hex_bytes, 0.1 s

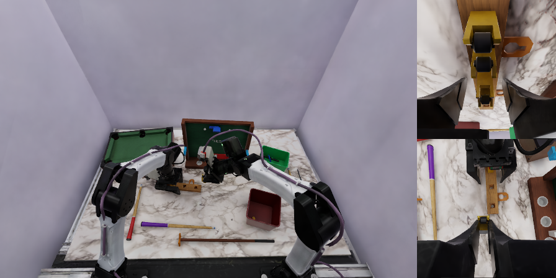R -8 695 428, -82 56 11, 14 0 99, 15. L -137 824 460, 1 100 0, 11 -1 99, 57. Camera 840, 1 73 68, 100 -1 0

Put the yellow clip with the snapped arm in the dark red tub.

7D87B57568057F180EFFF8078038008008008005AE
